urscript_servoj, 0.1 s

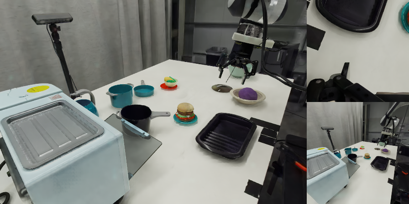R joints -9 13 -32 -125 33 123 10, 434 -281 143, 11 34 -93, 94 26 21, 88. Camera 294 502 435, 50 -74 -46, -84 -55 -3
servoj([-0.1600, 0.2342, -0.5616, -2.1795, 0.5701, 2.1545, 0.1806])
rq_move(0)

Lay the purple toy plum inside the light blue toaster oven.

servoj([-0.2721, 0.3966, -0.6137, -1.9765, 0.5738, 1.9961, 0.2884])
